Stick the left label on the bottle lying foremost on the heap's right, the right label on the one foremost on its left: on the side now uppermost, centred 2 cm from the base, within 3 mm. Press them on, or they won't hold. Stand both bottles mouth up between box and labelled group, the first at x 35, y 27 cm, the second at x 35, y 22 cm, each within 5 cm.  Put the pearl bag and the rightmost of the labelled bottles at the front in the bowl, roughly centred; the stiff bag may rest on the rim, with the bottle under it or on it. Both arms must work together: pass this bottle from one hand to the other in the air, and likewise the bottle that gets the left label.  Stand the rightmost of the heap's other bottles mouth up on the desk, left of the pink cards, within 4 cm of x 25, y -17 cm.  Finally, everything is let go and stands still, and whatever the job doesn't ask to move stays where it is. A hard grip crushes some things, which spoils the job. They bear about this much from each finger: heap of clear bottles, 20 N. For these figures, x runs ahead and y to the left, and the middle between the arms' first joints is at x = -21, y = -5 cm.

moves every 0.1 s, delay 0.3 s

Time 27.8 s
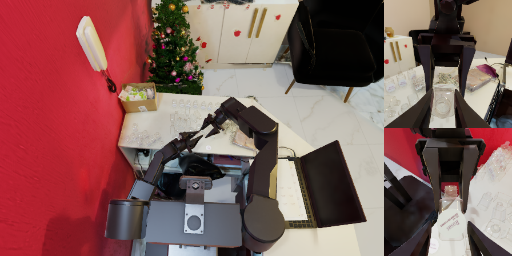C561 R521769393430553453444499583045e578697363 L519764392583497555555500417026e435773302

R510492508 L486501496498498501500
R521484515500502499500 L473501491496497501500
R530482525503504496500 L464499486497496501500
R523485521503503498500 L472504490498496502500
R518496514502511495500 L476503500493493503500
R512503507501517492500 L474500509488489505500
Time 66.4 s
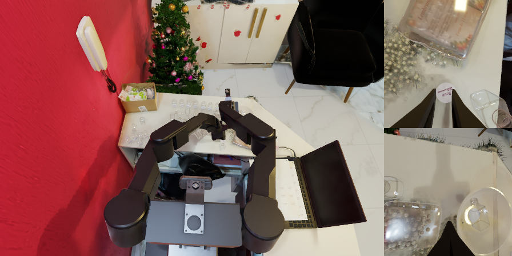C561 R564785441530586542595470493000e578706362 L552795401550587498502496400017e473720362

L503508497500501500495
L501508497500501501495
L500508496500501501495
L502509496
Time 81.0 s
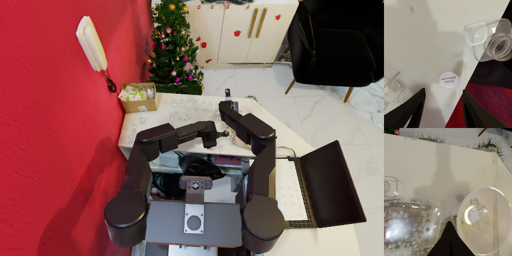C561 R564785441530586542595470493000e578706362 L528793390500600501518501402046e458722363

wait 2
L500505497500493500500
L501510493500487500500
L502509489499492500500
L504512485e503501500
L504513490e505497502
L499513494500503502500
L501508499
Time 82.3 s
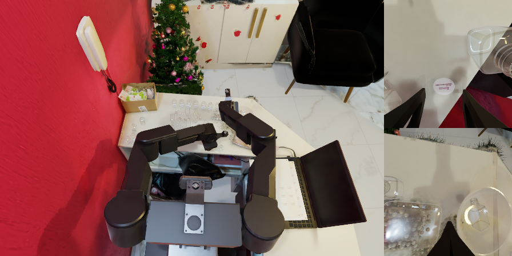C561 R564785441530586542595470493000e578706362 L528797388502600500531499405046e458722363

L499508499
L502505501
L503505499
L503505498
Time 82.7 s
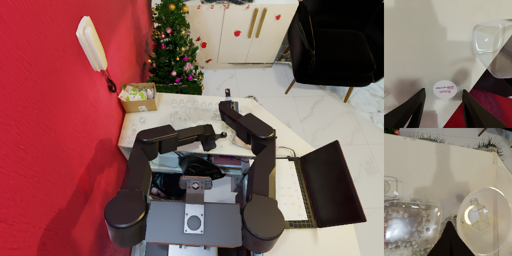C561 R564785441530586542595470493000e578706362 L527800389501600500531500405046e459721363

L502504497
L503504497
L503504497
L503504497
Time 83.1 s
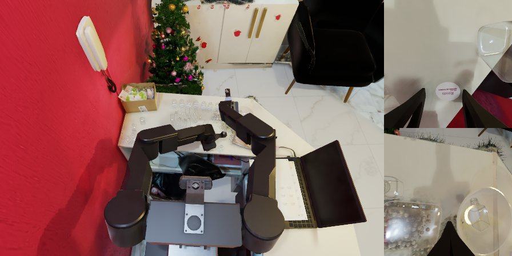C561 R564785441530586542595470493000e578706362 L527800389501600500531500405046e459721363

L502504497
L502504497
L502502498
L501503498
L501503498
L501503497
L501503497
L501503497
L501503497
L501503497
L501503497
L501502497
R501509500 L501503497500500500495
R502517500 L501503497500501500495
R505525499 L501503497500501500494
R502526500 L499502498500500500494
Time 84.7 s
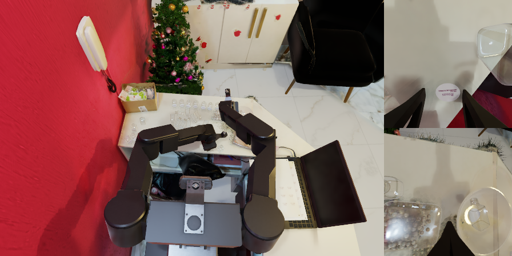C561 R564785441530585543595470493000e578707361 L528800389500600501531500405045e460721363

R500520501 L499502498500500500494
R501515501 L498502499500500500494e502495502
R503511501 L498502499499500501494e502494502
R502510500 L496502501500500501494
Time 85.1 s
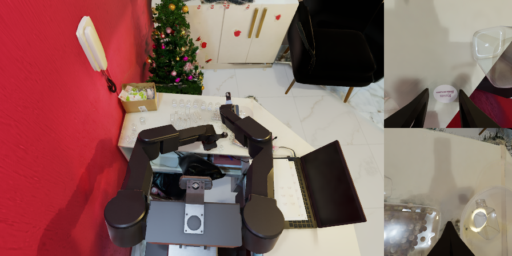C561 R566794441530585542595470493000e575712361 L529800389501600501530500405035e460721363

R499507500 L494488502500499501494
R497505500 L490473503500499501494
R496503500 L491460504500501499495
R496502500 L495465508502501498495
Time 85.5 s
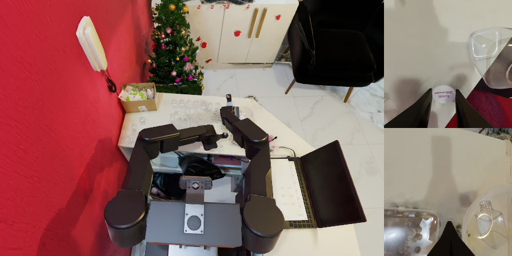C561 R568798441531585542595469492000e573714361 L528800388500600500530500405028e460719364

R492502499 L488470512502502497507e482474507
R488502498 L479473509500506498500e478472506
R486502498 L467470515503507501500
R487501498 L463480518502505500500
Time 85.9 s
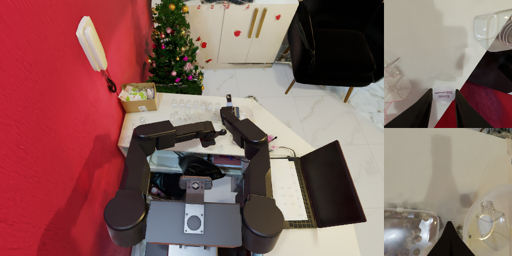C561 R568798441531585542595469492000e572715361 L526791388501600498530498405028e454713366

R488502497 L465489513501508499500
R487502497 L463494514501508500500
R488502497 L473493513501504501500
R487502497 L472492516502503500500
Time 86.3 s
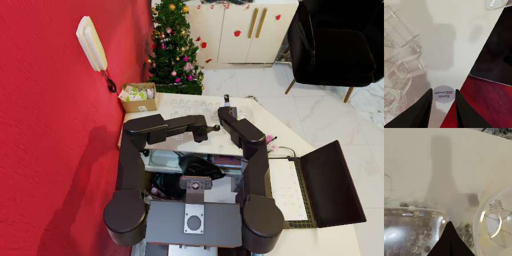C561 R564798441531585543595469492000e571715361 L514786393501600499518499402028e447707367

R486502497 L468492518502506500500
R484502496 L458493521502506501500e480484498
R486502497 L465493520
R490503497 L469499518502502501500
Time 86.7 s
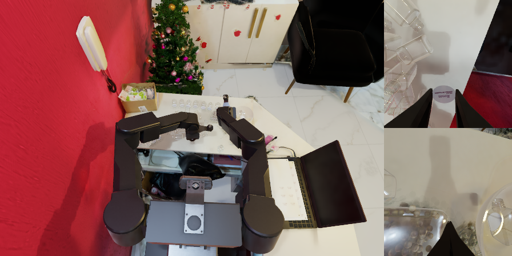C561 R563798441532585542595469491000e570715361 L505785395502600498506498400028e440704366

R493503497 L474505514501506500500
R493503497 L475505514
R494494497 L484502511
R495487497 L491501506
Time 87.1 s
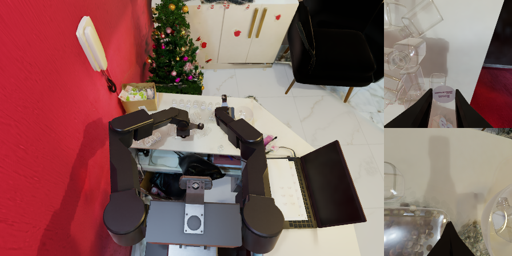C561 R561798440532585542595469491000e569715361 L494787400501600499497499400028e436702366

R497482500500497501500 L495501503
R507484504 L495500503
R513484505e516494500 L496499502
R510488502e514497499 L496499502
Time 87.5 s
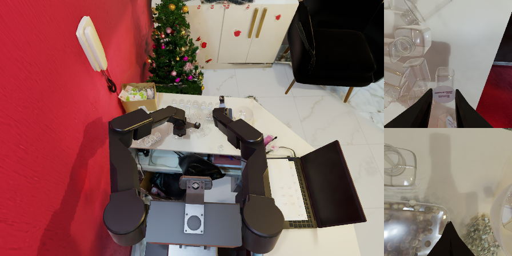C561 R556797438529587541596471494000e570715361 L491788403501600500499500400028e436702366

R506489501 L497499501
R507489501 L497499501
R508488502 L497499502
R509485504 L497499501
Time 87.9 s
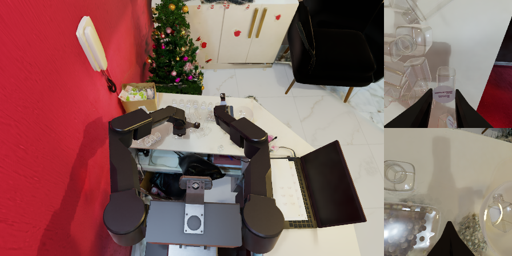C561 R558793438529586541595471493000e573713361 L491788403501600500499500400028e436702366

R509485505 L498499501
R508489504
R507493503
R507495503
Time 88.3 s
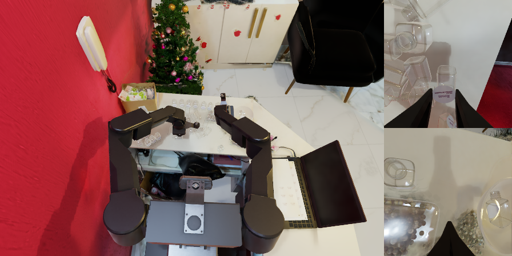C561 R558791438529587541596471494000e575712361 L490789403500600500499500400028e436702366

R508494503
R508494503
R507495502
R504497502
